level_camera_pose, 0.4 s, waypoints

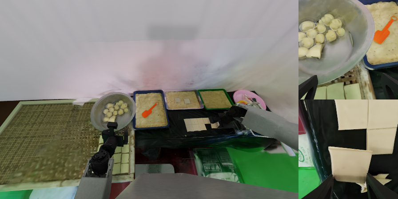R 517 713 258, 0 100 -1, 1 1 100, 46. L -168 597 179, 7 62 79, 100 0 -8, 89. Base. Head 0 56. Camera 785, 1 83 55, 100 -2 0
R629678314500600499501501600046 L458649295507562579600500492089 B500500500 E500500

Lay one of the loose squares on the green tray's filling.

R635678333500600499496501600043 L458649295507562578600499492089
